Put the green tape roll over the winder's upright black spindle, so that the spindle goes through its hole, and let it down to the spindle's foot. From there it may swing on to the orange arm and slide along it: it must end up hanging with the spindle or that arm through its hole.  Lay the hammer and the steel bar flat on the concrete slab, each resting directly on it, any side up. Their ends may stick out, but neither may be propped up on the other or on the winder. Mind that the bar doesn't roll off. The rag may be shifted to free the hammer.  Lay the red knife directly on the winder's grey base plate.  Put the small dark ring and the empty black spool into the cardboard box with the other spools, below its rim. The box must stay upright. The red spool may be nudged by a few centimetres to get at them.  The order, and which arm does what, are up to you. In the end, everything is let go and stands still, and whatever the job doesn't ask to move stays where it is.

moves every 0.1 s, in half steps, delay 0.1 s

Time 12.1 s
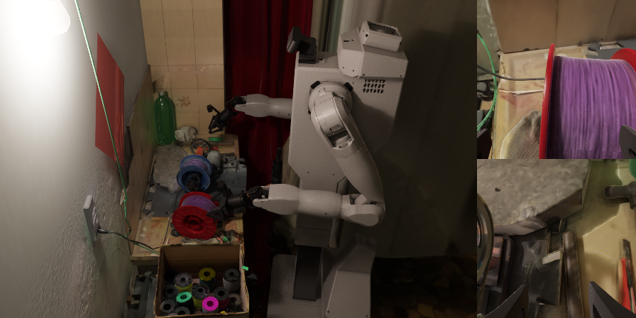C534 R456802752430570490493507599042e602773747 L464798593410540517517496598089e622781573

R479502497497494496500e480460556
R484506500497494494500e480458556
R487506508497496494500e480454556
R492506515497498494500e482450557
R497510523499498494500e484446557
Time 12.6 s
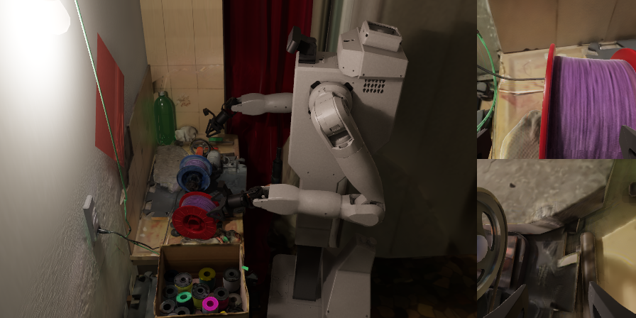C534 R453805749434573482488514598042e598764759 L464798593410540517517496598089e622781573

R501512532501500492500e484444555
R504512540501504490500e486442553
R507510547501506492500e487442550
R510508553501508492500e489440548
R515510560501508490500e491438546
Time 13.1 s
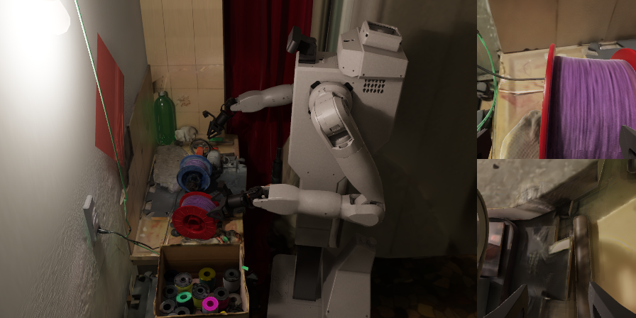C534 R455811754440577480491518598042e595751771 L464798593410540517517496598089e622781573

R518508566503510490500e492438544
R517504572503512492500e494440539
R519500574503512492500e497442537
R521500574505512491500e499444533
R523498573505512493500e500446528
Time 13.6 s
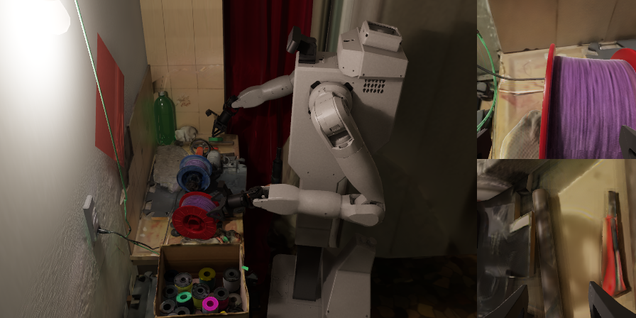C534 R461816768446583485502520598042e594738780 L464798593410540517517496598089e622781573

R522494569505514493500e502450526
R522494569505514493500e501454522
R519492560503510495500e501458518
R516490554504510497500e502464516
R513490545504508497500e502470512
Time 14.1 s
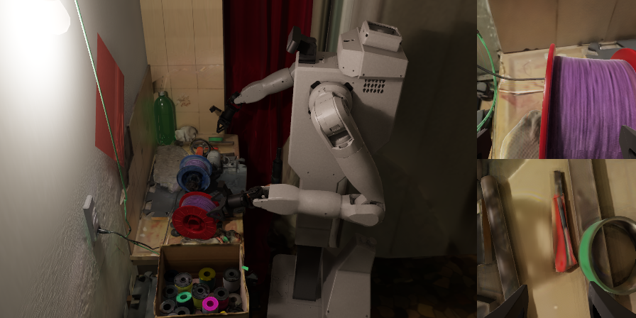C534 R468817783450586492514517597042e595728785 L464798593410540517517496598089e622781573

R509492535504506497500e499478508
R505492521e499486506
R500492512e501492504
R499494506
R499496504
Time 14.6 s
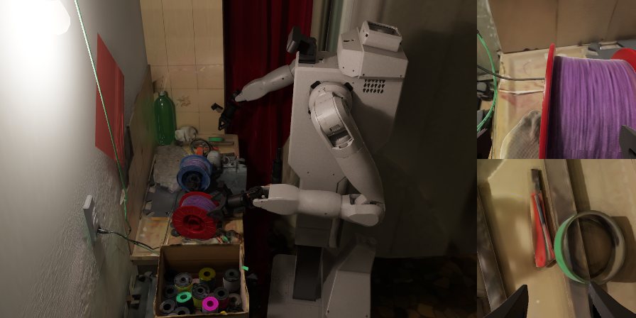C534 R469817787451587495517516597042e595724786 L464798593410540517517496598089e622781573

R499496504
R499496504
R499496504
R498498502
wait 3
R492516499496500501500
R484534498492500501500
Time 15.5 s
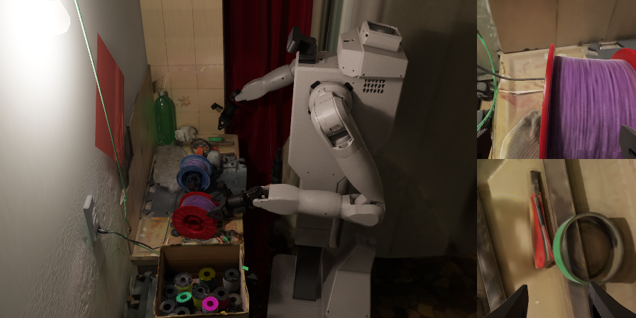C534 R469817788450587495517516597042e594726785 L464798593410540517517496598089e622781573

R475550496490500501500
R471566480488500500500
R469568478486500500500
R465562483486500500500
R470546488490500501500
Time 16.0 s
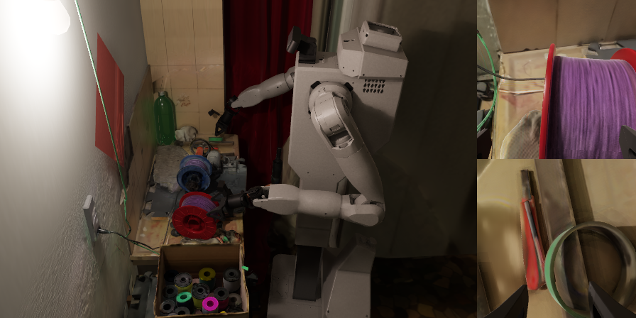C534 R464830789450586488518524595042e589736781 L464798593410540517517496598089e622781573

R475532492494500501500
R487516492496500501460
R493504493498500500460
R497502494500500500474
R499502496500500500494
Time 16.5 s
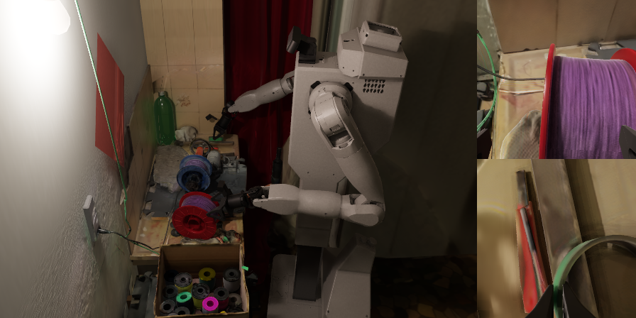C534 R460835788450585485518527594003e584742777 L464798593410540517517496598089e622781573

R499500494
R499502494
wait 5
R503482493504494501498
R507466491506490501498
R510444486511484504498
R514430496517482504498
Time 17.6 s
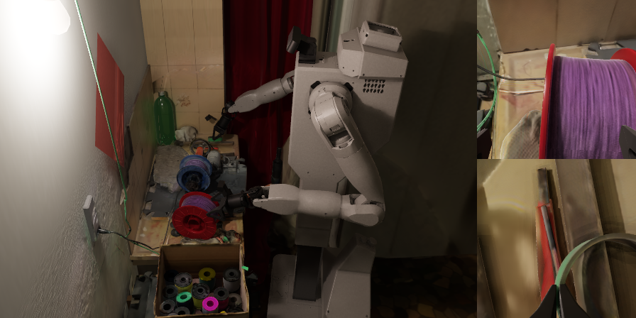C534 R460832783450585484513526596002e585740778 L464798593410540517517496598089e622781573

R513442506515486504498
R507460505510492503498
R507482505506496501498
R507496507
R503500504
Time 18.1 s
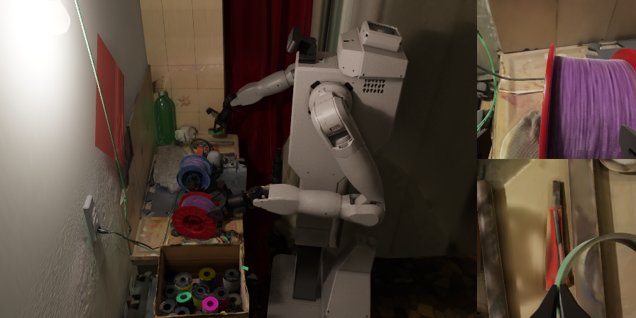C534 R462822783449585487504518598002e589731784 L464798593410540517517496598089e622781573

hold
R501498504
R501496504
R501498504
hold
R507484493502492500498
R516468484504484501498
R525444476508472503498
R533430479513466504498
R539428474511466506498
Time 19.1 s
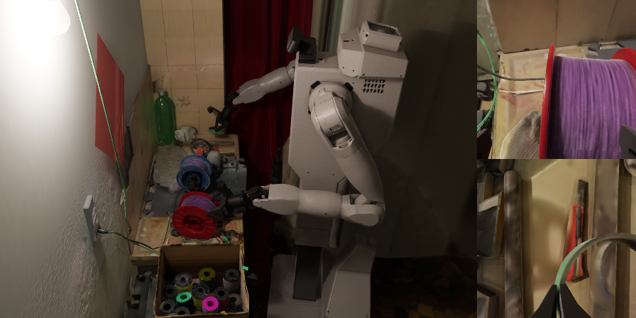C534 R465815777450585482489514598002e592725786 L464798593410540517517496598089e622781573

R542434470509466507498
R549446464509466505498
R551450462507466507498
R553450460507466507498
R555452462507466507498
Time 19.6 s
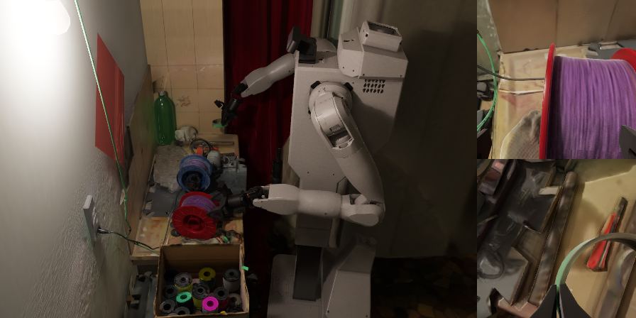C534 R476798765451582471456505589002e599703792 L464798593410540517517496598089e622781573

R554450458505464509498
R556450455505464509498
R560450453507464509498
R559448451505462509498
R567448444504458512498
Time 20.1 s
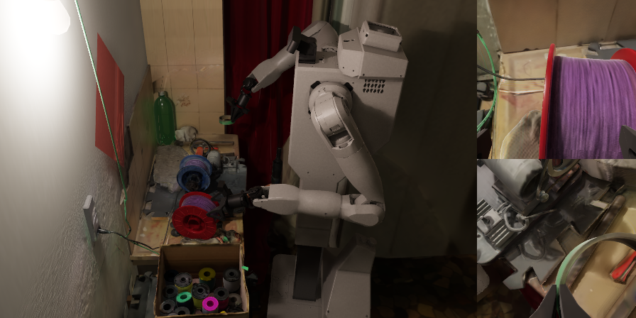C534 R489787753454579460431497572002e603684793 L464798593410540517517496598089e622781573

R570450441504456512498
R583456429504454512498
R585458421502450514498
R592468414500448512498
R590474414498450512498
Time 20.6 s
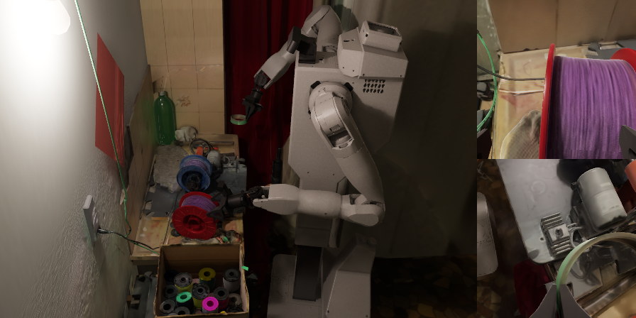C534 R508776734466575444408485536002e605666791 L464798593410540517517496598089e622781573

R592486410494452513498
R594494407492452511498
R592498408492452511498
R589500406492452511498
R589500404492452511498
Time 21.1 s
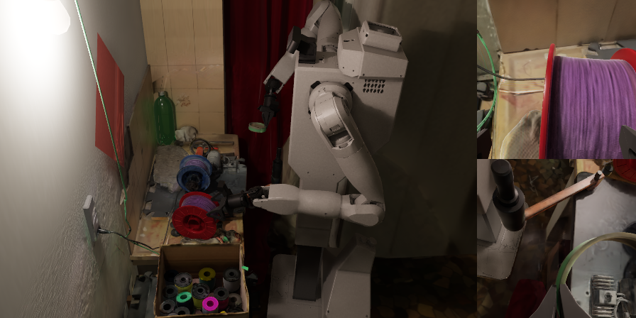C534 R532774712487570430404474492002e606660790 L464798593410540517517496598089e622781573

R587500402490454512498
R576500414489462508498
R564500426491468505498
R543500451495478505498
R527498466494488503498
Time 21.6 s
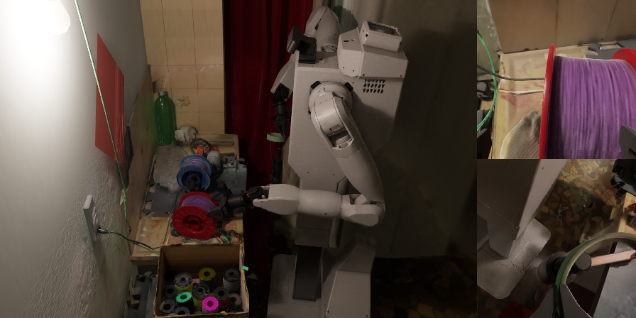C534 R551775693508566425415465461002e605667791 L464798593410540517517496598089e622781573

R512498484
R503500495
hold
hold
R501516492
R498532488
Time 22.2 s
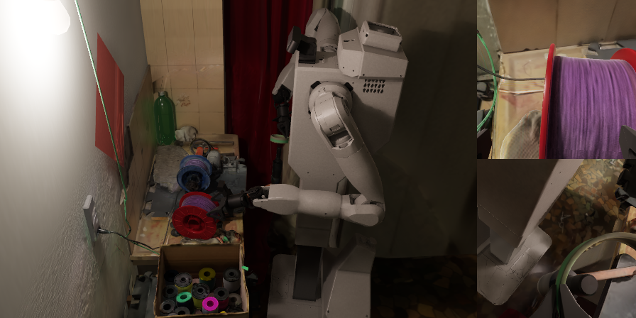C534 R554775690511565424417464458002e605671792 L464798593410540517517496598089e622781573

R497550480
R497562480
R499570480
R498572484
R496578488
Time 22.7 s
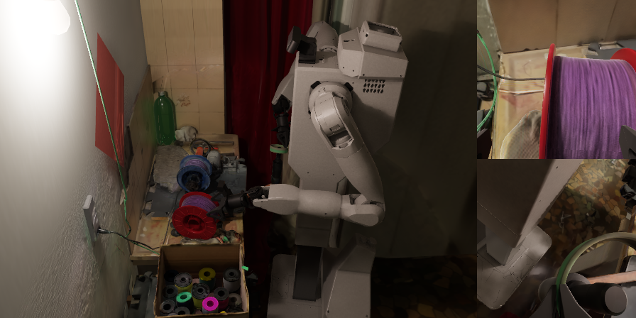C534 R553788686511564424417463458002e605688793 L464798593410540517517496598089e622781573

R496582488
R496584486
R496584486
R494586487
R496586486
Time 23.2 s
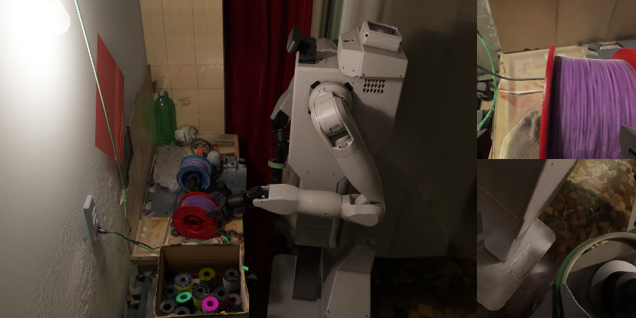C534 R552809684510565424417463458002e606709790 L464798593410540517517496598089e622781573

R498584484
R498580484
R496564488
R497550490
R497536494
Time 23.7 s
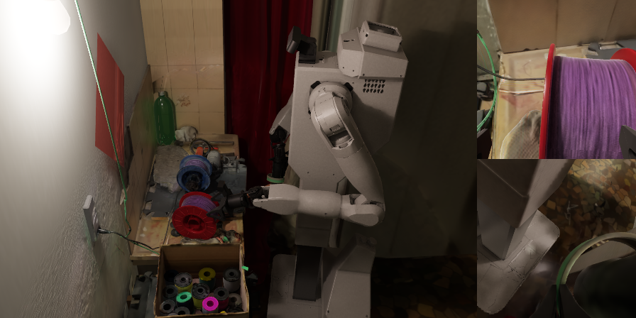C534 R551828682510564424417464458002e607726784 L464798593410540517517496598089e622781573

R497528494
R497516496
R499504496
hold
hold
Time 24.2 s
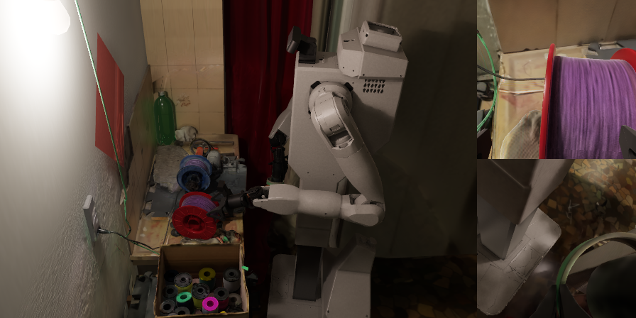C534 R551833682510564424417464458002e607731783 L464798593410540517517496598089e622781573

R500500500500500500520
R500498500500500500520
R498486514500500500514
R496474529
R493458552
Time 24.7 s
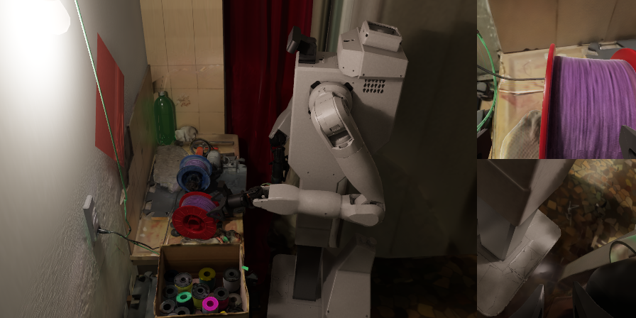C534 R552831682511564424417464458020e607729783 L464798593410540517517496598089e622781573

R490450572
R485446577
R487446575
R490460554
R493472537
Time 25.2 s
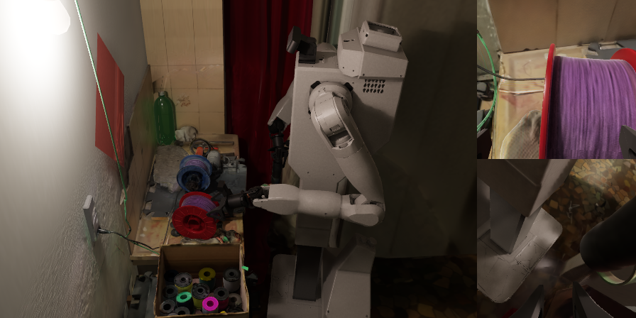C534 R551820697511564424417464458020e606713789 L464798593410540517517496598089e622781573

R494486517
R496492503
R496496499
R496496499
R496496499
R494496499
R496498499
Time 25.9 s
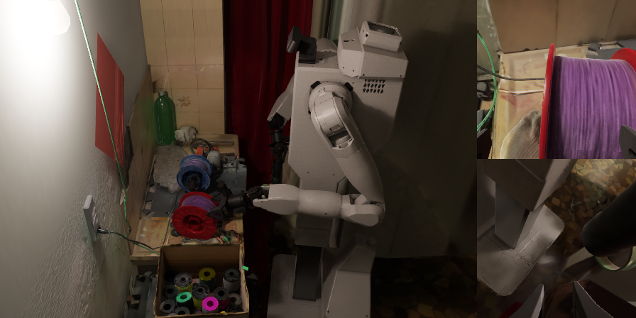C534 R550818701511564424417465457020e606707791 L464798593410540517517496598089e622781573

hold
hold
hold
R488494518501508496537
R477490534505516493537
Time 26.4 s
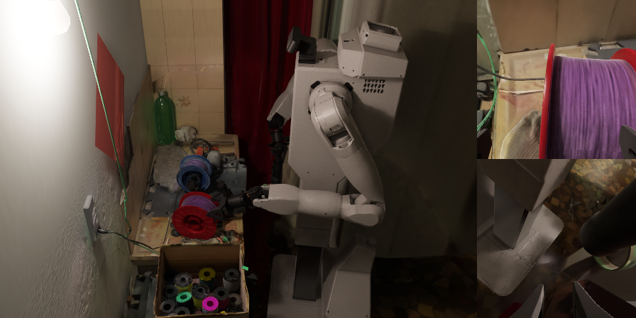C534 R550817700511564424416465459027e606706791 L464798593410540517517496598089e622781573

R454484571513532490523
R438478604520544485505
R431478621524548482500
R425478620522548483500
R421484611516548484500
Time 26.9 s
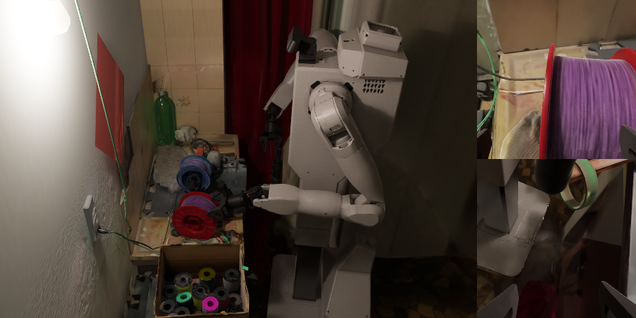C534 R536811718493571430403479488056e605695793 L464798593410540517517496598089e622781573

R416490605514550486500
R408496601512552486500
R406498593510552484500
R400500588506554487500
R396504578504556489500
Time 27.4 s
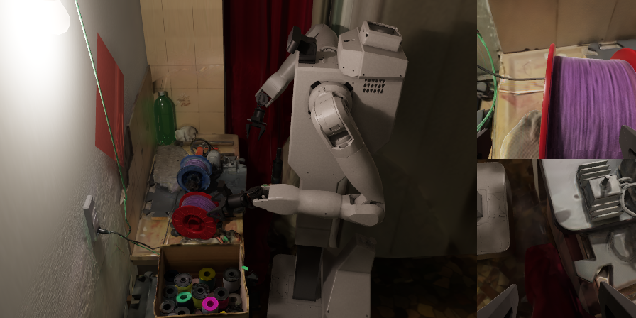C534 R512808744474580445406491533056e603691793 L464798593410540517517496598089e622781573

R397510572503556490500
R395510570501556490500
R395510570501554492500
R396508566501552492500
R405512556501546492500
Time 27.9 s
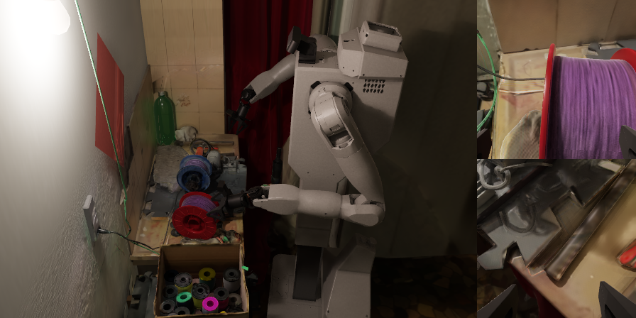C534 R486809763459584465433498574056e600705792 L464798593410540517517496598089e622781573

R412516549499540494500
R421520540499536496500
R425524537499534496500
R428526531497530496500
R426526531498530498500
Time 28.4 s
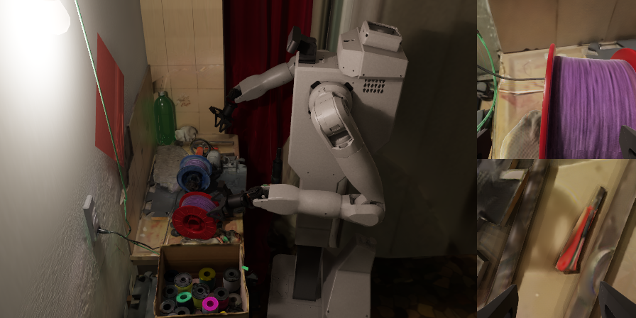C534 R465813777453587482462499593056e591723787 L464798593410540517517496598089e622781573

R427530527498528500500
R431534524498526500500
R432536522498524498500
R432536520498524498500
R432534520498524500500
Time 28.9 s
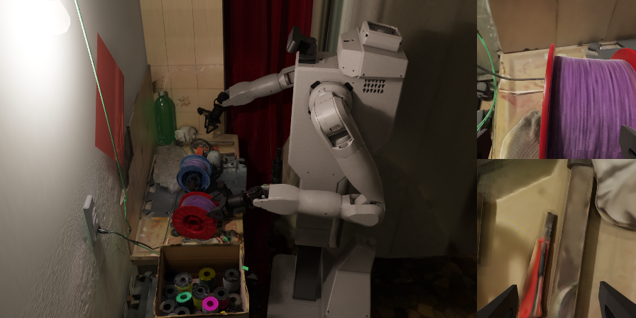C534 R448820786451587494486499599056e578739779 L464798593410540517517496598089e622781573

R436534518498522500500
R453528511498516500500e445520472
R466518505498512500500e459508484
R482506503
R495502509
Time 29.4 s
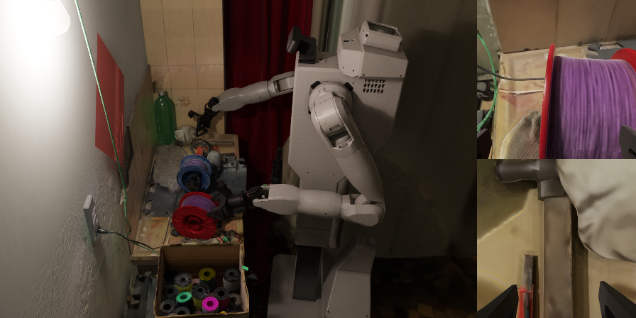C534 R436827789450586500501501600056e566746771 L464798593410540517517496598089e622781573

hold
R502502502
R502504502
R502502502
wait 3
R496520499500500498491
R490540497500500500491
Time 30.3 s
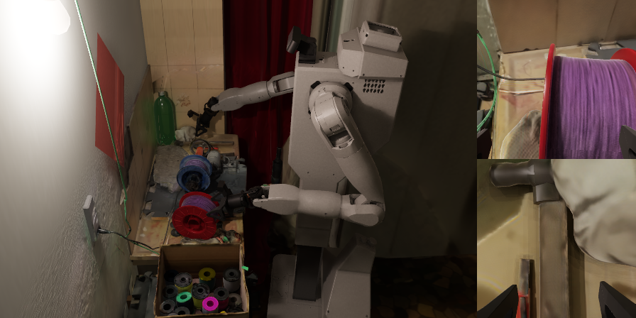C534 R436827790450586500501500600055e564747770 L464798593410540517517496598089e622781573

R479556495500498500495
R472572474
R464562473498498500493
R459546480498498502493
R456528490
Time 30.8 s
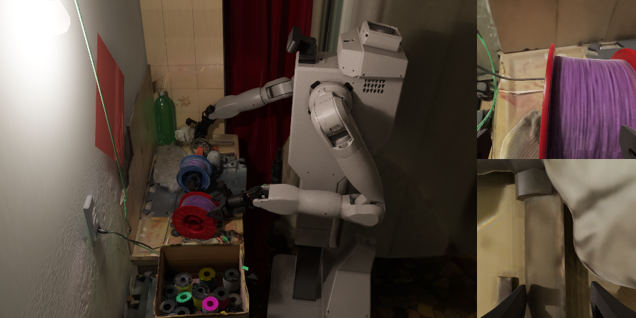C534 R431841790450587500501500600043e555751763 L464798593410540517517496598089e622781573

R458522500
R459514498
R463508495
R477502495500500500460
R489502494500500500460
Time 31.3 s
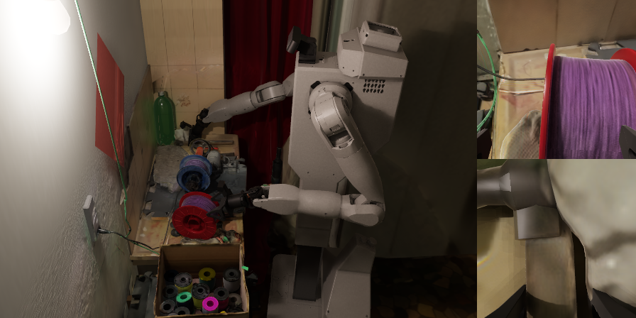C534 R423846790450586499501501600037e543752754 L464798593410540517517496598089e622781573

R496500499502500500468
R498500500502500500469
R498502500502500500469
hold
hold
hold
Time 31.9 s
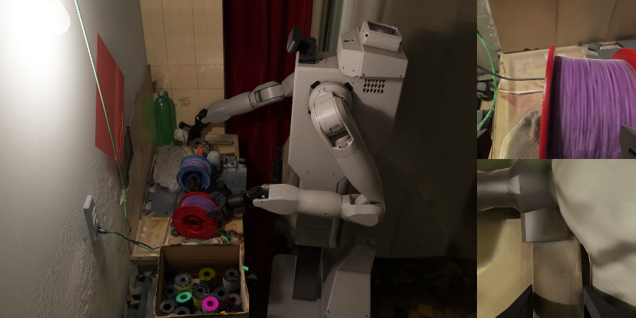C534 R422846789450586499501501600032e542752754 L464798593410540517517496598089e622781573

hold
R518498499
R538494498
R559492489
R577490501
R579484503
R578484497
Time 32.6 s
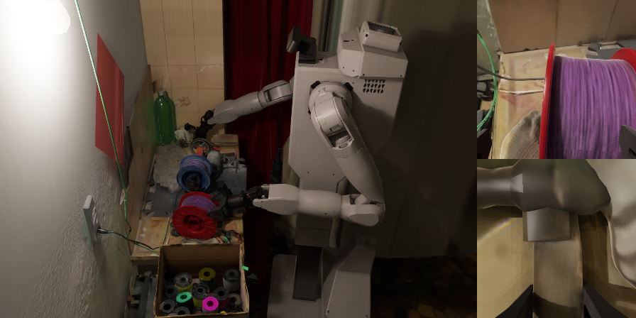C534 R433845785451587500500500600032e556753761 L464798593410540517517496598089e622781573

R568474482
R560466469
R539440460497498505490
R518420457497498505490
R500424470497498507490
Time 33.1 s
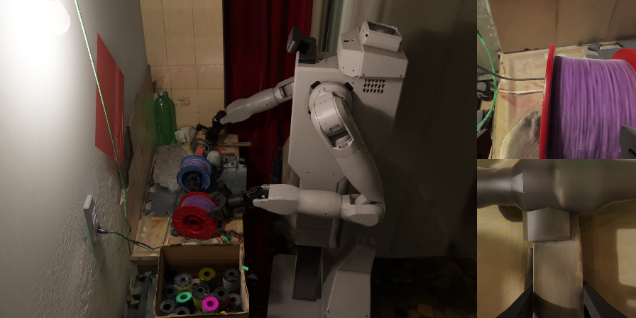C534 R449841778453588501501499600032e574751770 L464798593410540517517496598089e622781573

R489436483497498507490e512468525
R490462497e503476518
R487470506
R481470507499500506490
R481470505499500506490
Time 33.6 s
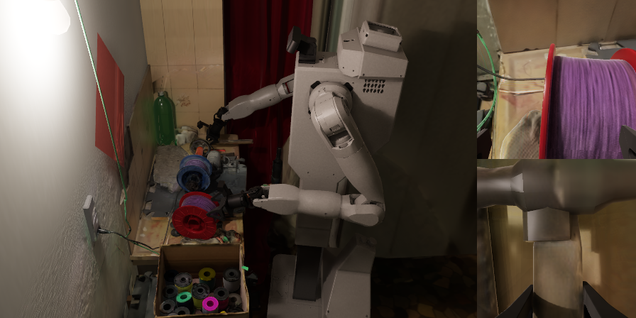C534 R451835774453588499500501600032e578747773 L464798593410540517517496598089e622781573

R483472507499500506490
R487476506
R488484504
R496494501
hold
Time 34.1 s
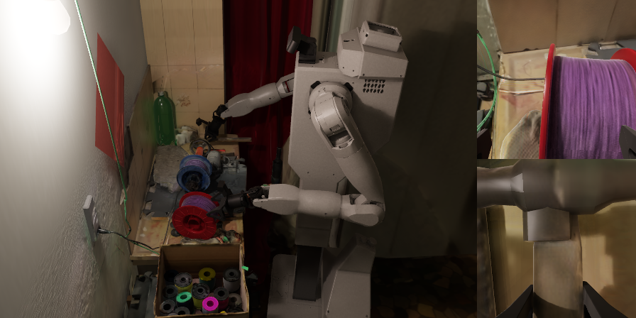C534 R449832775451587500500500600032e577746774 L464798593410540517517496598089e622781573

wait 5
R500480498500494500490
R498460498500490500490
R485442492502480500490
R468432491504474501490
R453442481502472502490
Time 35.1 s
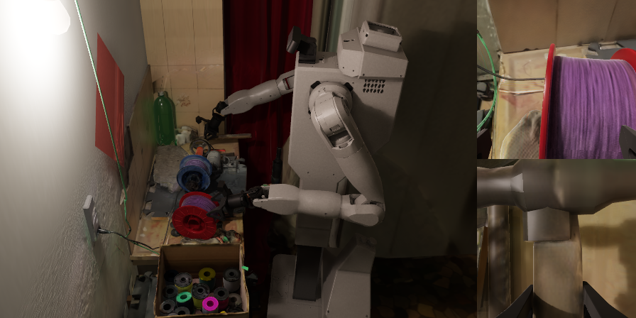C534 R448826772452587494489501599032e577742776 L464798593410540517517496598089e622781573

R444458474500472502490e448476504
R441476470500474502490e441484497
R439480471500472502490
R430476466501472504490
R425472458499472504490
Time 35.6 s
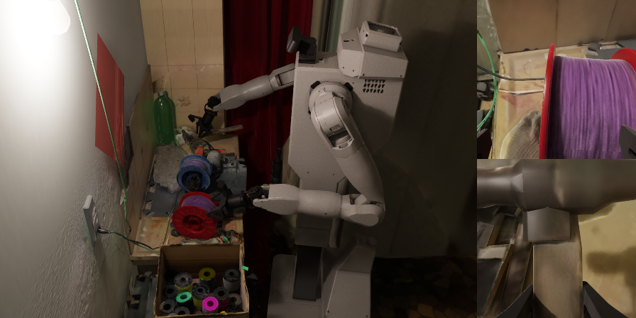C534 R437819766456588482462500592032e564738776 L464798593410540517517496598089e622781573

R431474454498470502490
R435480455498470502490
R436482449499468504490
R435484441498464502490
R439486426498456502490
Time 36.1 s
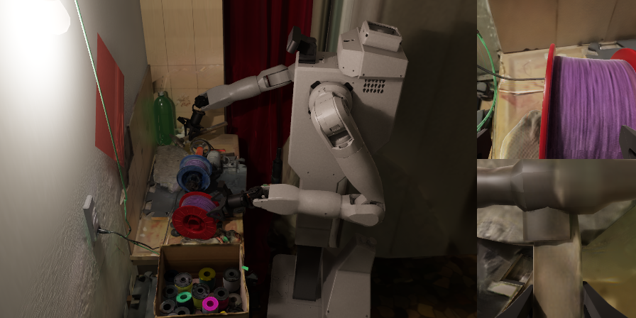C534 R426817756462588470438500578032e550737770 L464798593410540517517496598089e622781573

R437486416498452502490
R440486410498452502490
R444488409498452502490
R454492408498452502490
R462496409498454502490
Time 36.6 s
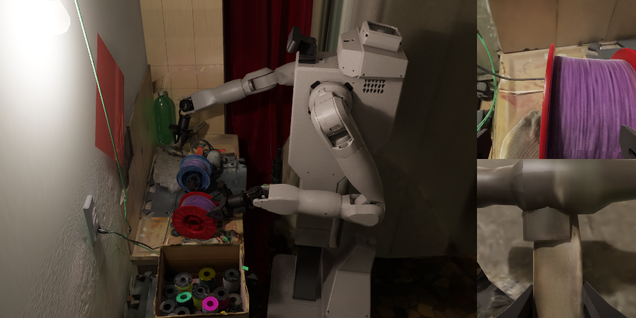C534 R416817738480588456410501544032e530736758 L464798593410540517517496598089e622781573

R476502404498452502490
R487506399498450500490
R498516405498458500490
R500524415498466500490
R502530445498484498490
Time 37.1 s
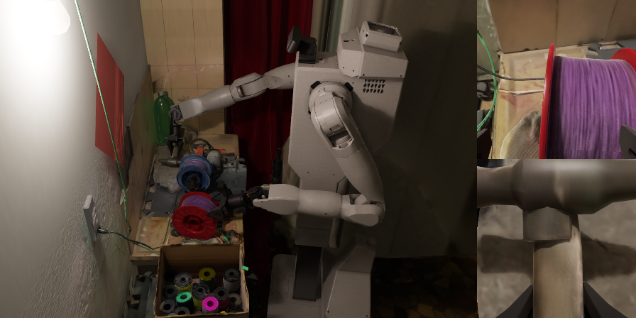C534 R414820717499587451400500502032e517737743 L464798593410540517517496598089e622781573

R502532473
R500526488
R502522500
R500520500
R497518496
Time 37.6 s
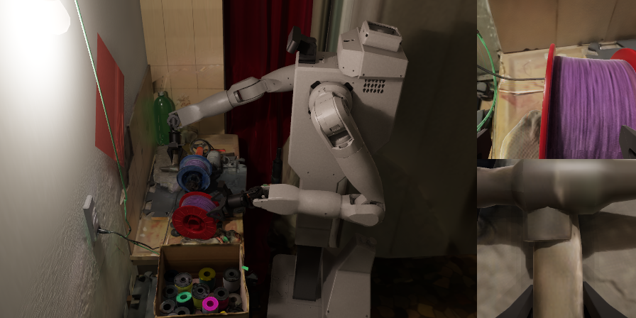C534 R415826712502587450400501497032e514739737 L464798593410540517517496598089e622781573

R497512492
R498510488
R499510490
R499510490
R499510490
R499510490
R499510490
R497508490
R499504494500500500521
R499500496500500500521
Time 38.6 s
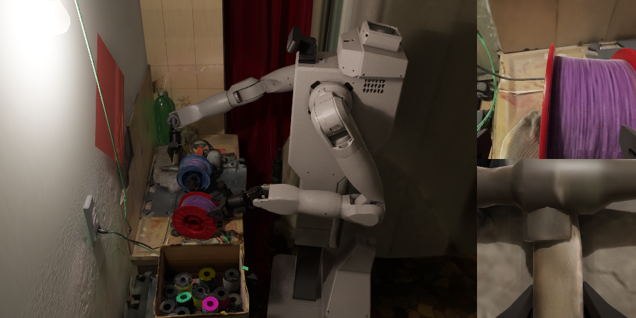C534 R415827713503587450400501497032e514739737 L464798593410540517517496598089e622781573

R501482506500500500518
R507466517
R506442540502504498500
R505426572506512497500
R509428592508516497500
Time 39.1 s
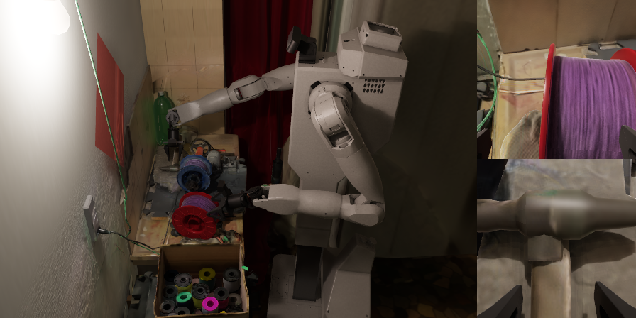C534 R414818712501586449400500496050e515737741 L464798593410540517517496598089e622781573

R509434588508518499500
R511458561506514497500
R511476537506508497500
R511494517
R508502503
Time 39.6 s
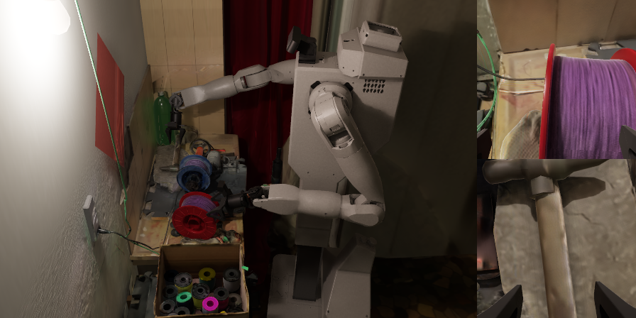C534 R414805727495588453400499508050e521730754 L464798593410540517517496598089e622781573

R507504505
R507506507
R507506507
R507506507
R505504505
R503504504
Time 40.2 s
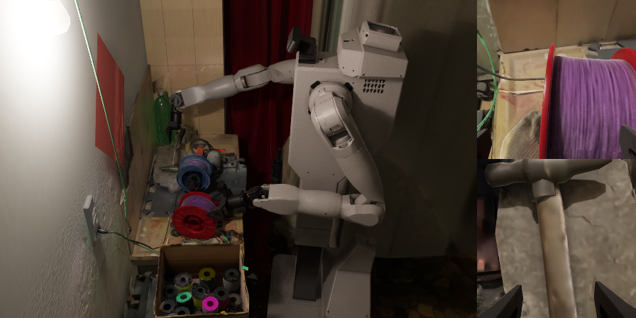C534 R414805727495588453400499508050e522730755 L464798593410540517517496598089e622781573

hold
R508500515500508500493
R515500530500518502493
R524500551503526506500
R535502574503532506500
R541502589503534504500
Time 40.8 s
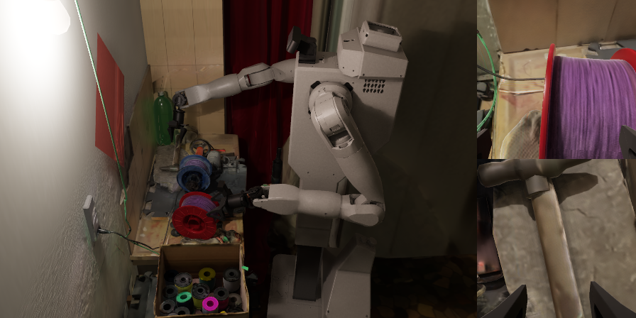C534 R416804730487588455402496520044e528730760 L464798593410540517517496598089e622781573

R543502589505536503500
R544504580505538505500
R547502572503538506500
R554512567503538506500
R560518562503540508500
